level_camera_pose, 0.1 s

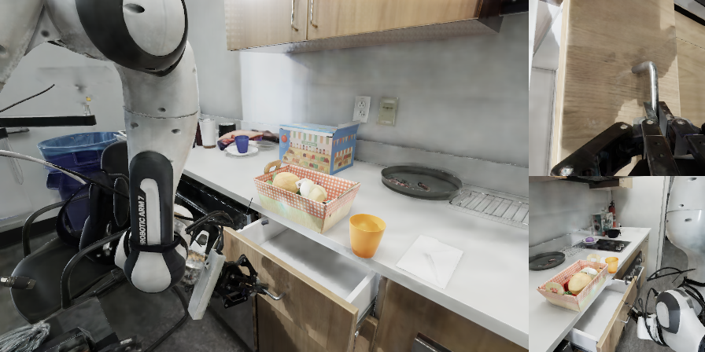R -15 503 508, 86 48 14, -40 83 -40, 9. Camera 587, -1 36 93, 100 2 0
R496626377586548514460583460009

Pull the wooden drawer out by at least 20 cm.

R486626367586550513458582460000
